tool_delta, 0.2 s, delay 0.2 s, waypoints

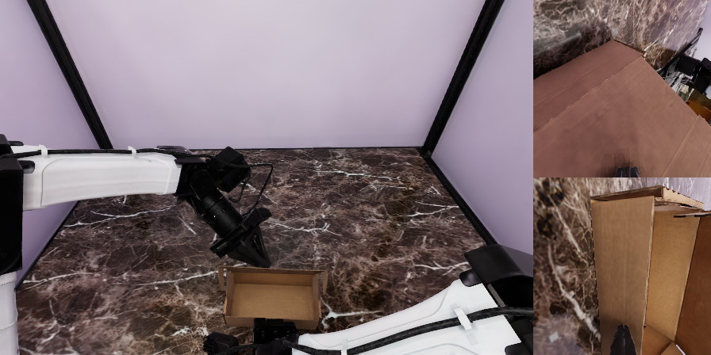R 1 537 205, -5 64 76, 5 -76 65, 0. L -12 461 291, 65 62 -44, 67 -74 -4, 0. Camera 580, -1 65 76, 100 1 0

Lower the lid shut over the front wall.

R498499502500500500500 L495497504504507501500
